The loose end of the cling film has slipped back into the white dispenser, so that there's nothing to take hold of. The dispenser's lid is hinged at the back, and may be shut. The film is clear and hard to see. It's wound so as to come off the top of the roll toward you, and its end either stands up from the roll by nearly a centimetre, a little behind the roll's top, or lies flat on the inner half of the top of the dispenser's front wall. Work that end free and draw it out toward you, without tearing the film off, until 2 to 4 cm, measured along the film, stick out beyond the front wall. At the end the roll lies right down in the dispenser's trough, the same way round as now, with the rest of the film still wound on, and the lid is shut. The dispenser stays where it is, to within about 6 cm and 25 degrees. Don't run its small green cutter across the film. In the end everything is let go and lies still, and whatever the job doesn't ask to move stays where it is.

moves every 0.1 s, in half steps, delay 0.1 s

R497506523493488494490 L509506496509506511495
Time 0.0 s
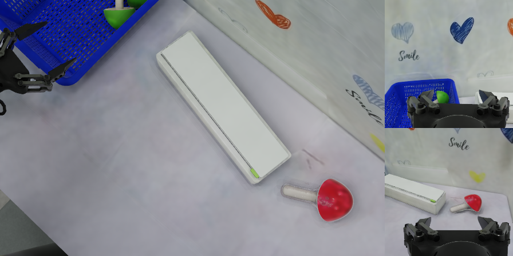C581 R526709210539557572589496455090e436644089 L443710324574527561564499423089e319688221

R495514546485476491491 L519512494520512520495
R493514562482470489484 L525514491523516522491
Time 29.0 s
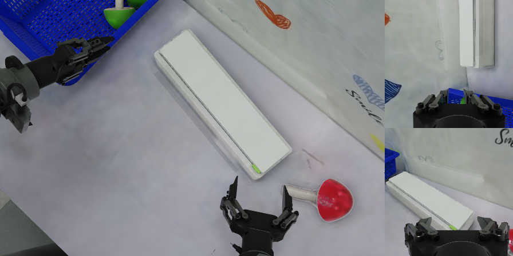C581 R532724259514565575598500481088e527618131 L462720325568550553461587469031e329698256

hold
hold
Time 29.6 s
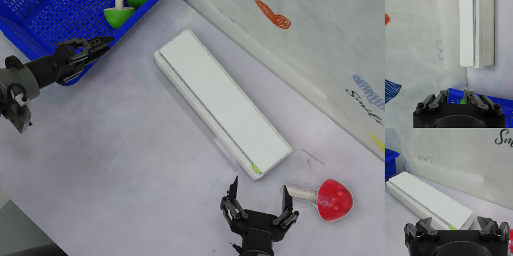C581 R532724259514565575598500481088e527618131 L462720325568550553461587469031e329698256

hold
hold
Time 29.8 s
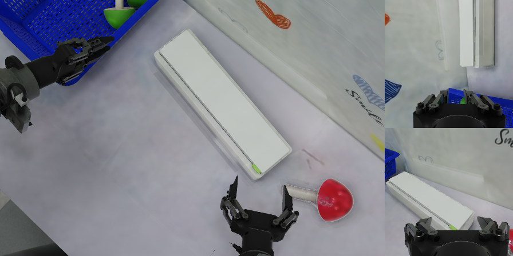C581 R532724259514565575598500481088e527618131 L462720325568550553461587469031e329698256

done
